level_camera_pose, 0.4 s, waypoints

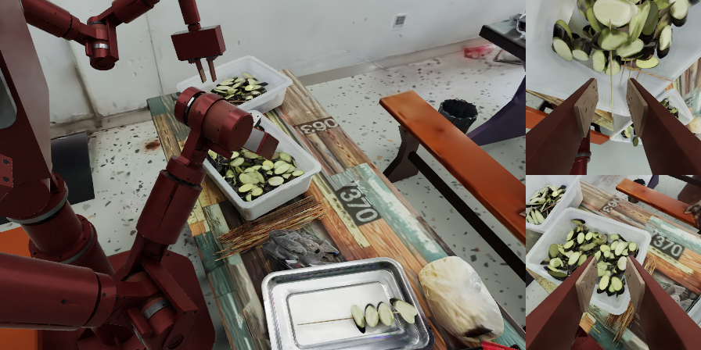R -18 535 628, 31 75 58, 85 5 -52, 27. L -170 606 1032, 19 96 -22, 95 -24 -21, 26. Camera 751, 0 71 71, 100 1 0
R495634407531575558585505448027 L457651508519596478595476479026

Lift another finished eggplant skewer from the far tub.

R487626417524576561593501462027 L457651508519596478595476479027
